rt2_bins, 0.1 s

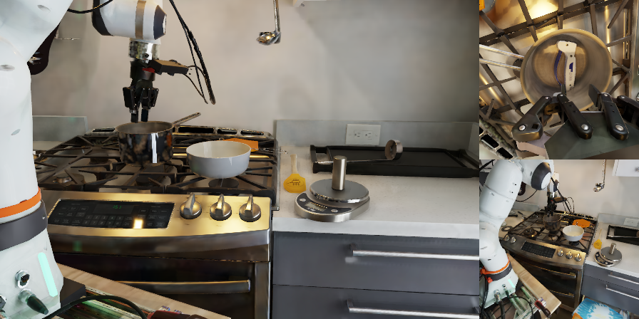R 584 236 178, -13 8 -99, -99 -7 12, 45. Camera -318 -554 414, 85 43 -30, 45 -89 -1

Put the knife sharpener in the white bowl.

0 130 126 118 127 127 127 35
